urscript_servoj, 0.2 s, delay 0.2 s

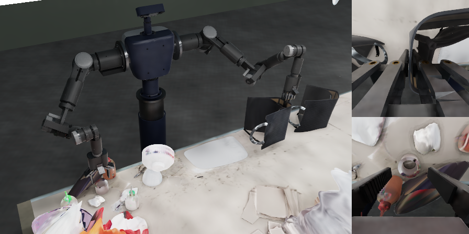R joints -48 55 80 -83 40 130 5, 480 -487 85, -16 0 -99, 0 -100 -1, 74. L joints -143 -62 98 -80 -41 126 -10, 546 597 217, 5 -13 -99, 1 -99 13, 6. Camera 1723 -726 1282, -73 38 -56, 46 89 0
servoj([-0.8418, 0.9545, 1.3931, -1.4483, 0.6978, 2.2608, 0.0949]) # right
rq_move(3) # right
servoj([-2.4946, -1.0799, 1.7156, -1.3927, -0.7076, 2.2074, -0.1694]) # left
rq_move(234) # left

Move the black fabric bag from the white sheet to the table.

servoj([-2.4831, -1.0103, 1.7146, -1.2604, -0.7010, 2.1011, -0.0565]) # left
rq_move(255) # left
